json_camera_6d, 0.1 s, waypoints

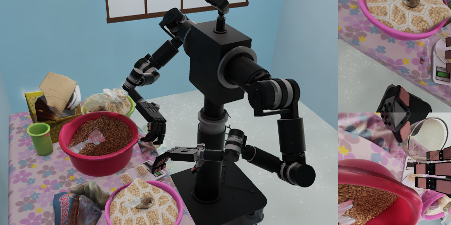R -103 123 2006, 61 67 42, -19 64 -74, 56, tips -33 90 159, -2 166 190, -32 168 149, -30 187 122. L 81 296 1768, 8 22 97, 90 -44 3, 117, tips -33 -92 162, 54 -217 211, 50 -243 185, 47 -260 153. Base. Camera 1367, 0 -83 -56
{"right": {"position": [-0.103, 0.123, 2.006], "rotation": [0.768, -0.376, -0.519, -0.187, 0.643, -0.743], "gripper": 0.056, "thumb": [-0.033, 0.090, 0.159], "index": [-0.002, 0.166, 0.190], "middle": [-0.032, 0.168, 0.149], "ring": [-0.030, 0.187, 0.122]}, "left": {"position": [0.081, 0.296, 1.768], "rotation": [-0.437, -0.869, 0.233, 0.896, -0.442, 0.030], "gripper": 0.117, "thumb": [-0.033, -0.092, 0.162], "index": [0.054, -0.217, 0.211], "middle": [0.050, -0.243, 0.185], "ring": [0.047, -0.260, 0.153]}, "base": [0.000, 0.000, 0.000]}

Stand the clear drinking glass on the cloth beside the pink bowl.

{"right": {"position": [-0.123, 0.158, 2.025], "rotation": [0.765, -0.377, -0.522, -0.187, 0.645, -0.741], "gripper": 0.055, "thumb": [-0.033, 0.090, 0.159], "index": [-0.003, 0.166, 0.190], "middle": [-0.032, 0.168, 0.149], "ring": [-0.029, 0.187, 0.122]}, "left": {"position": [0.081, 0.297, 1.768], "rotation": [-0.437, -0.869, 0.234, 0.896, -0.443, 0.029], "gripper": 0.117, "thumb": [-0.033, -0.093, 0.162], "index": [0.054, -0.217, 0.211], "middle": [0.050, -0.244, 0.185], "ring": [0.048, -0.261, 0.153]}, "base": [0.000, 0.000, 0.000]}
